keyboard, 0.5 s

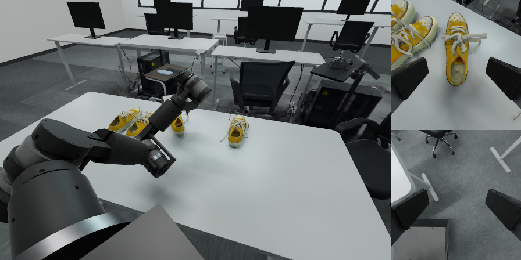R 630 483 -36, 38 86 33, 66 0 -75, 86. L -85 485 769, -18 81 56, 95 0 31, 86. Base. Head 49 38. Camera 610, 0 61 79, 100 0 0

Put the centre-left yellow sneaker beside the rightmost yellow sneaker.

L> d7 f2 w1 q1
